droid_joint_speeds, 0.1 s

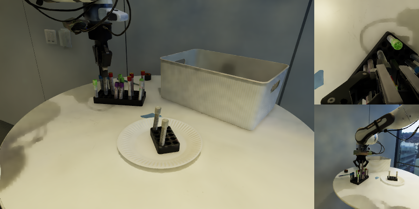R joints 6 -2 4 -118 -1 117 46, 531 88 118, 0 0 -100, 60 80 0, 17. Camera -57 -355 346, 83 34 -44, 39 -92 3

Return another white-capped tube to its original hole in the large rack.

[0.00, 0.02, 0.00, -0.05, 0.00, 0.07, 0.00, 0.99]
